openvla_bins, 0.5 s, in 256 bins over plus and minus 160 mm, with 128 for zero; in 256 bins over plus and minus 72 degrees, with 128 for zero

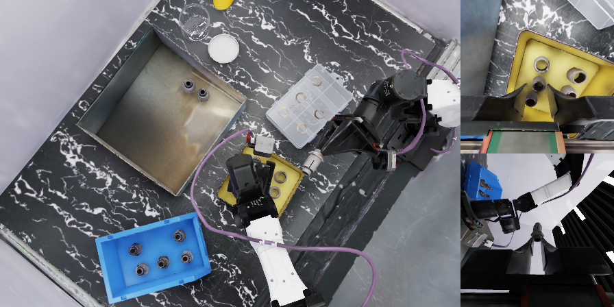R 185 -3 749, -59 79 -19, 41 8 -91, 18. L 47 66 1000, 7 -38 92, 98 20 1, 47. Camera 1027, 0 -14 -99

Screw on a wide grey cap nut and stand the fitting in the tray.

128 128 127 128 128 128 0 128 128 128 128 128 128 130
